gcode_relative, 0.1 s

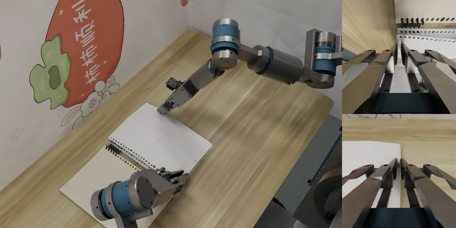R 557 -77 47, 50 2 -86, 3 -100 -1, 8. L 374 70 41, 0 -70 -71, 100 1 0, 8. Camera 93 473 953, 38 -48 -79, -79 -62 0

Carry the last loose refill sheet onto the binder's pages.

T1 G91 G1 X0.3 Y0.2 Z0.5 A0.0 B0.0 C0.0 S0.0
T2 G91 G1 X0.0 Y-0.2 Z0.4 A0.0 B0.0 C0.0 S0.0
